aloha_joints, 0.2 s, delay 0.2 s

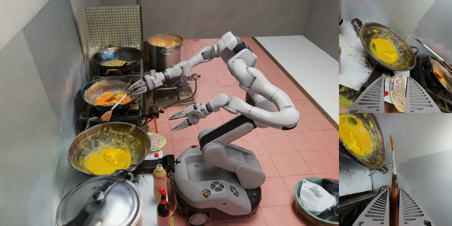R joints -57 -67 -18 -139 -19 -36 7, 605 -172 382, 92 29 -25, 30 -15 94, 24. L joints 119 48 -38 -166 -102 13 43, 372 187 353, 79 -24 -56, 12 -84 53, 57. Camera 534 1568 1382, -9 -82 -56, -99 11 0
[2.083, 0.835, -0.658, -2.904, -1.782, 0.219, 0.754, 0.48, -0.993, -1.166, -0.322, -2.429, -0.331, -0.632, 0.128, 0.20]

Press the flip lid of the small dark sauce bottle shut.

[2.190, 0.699, -0.665, -2.899, -1.551, 0.228, 0.660, 0.49, -0.867, -1.125, -0.434, -2.390, -0.383, -0.594, 0.186, 0.00]
